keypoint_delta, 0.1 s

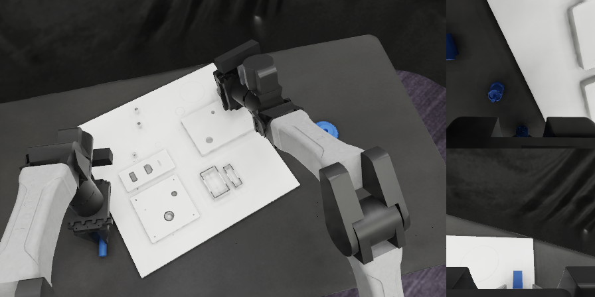R 11 753 504, -49 45 74, 84 0 55, 33. L -242 760 145, 2 99 -12, 99 -1 13, 12. Camera 780, 1 91 42, 100 -1 0

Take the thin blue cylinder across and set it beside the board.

R497505500502496504495495499 L500503500489500497512500499
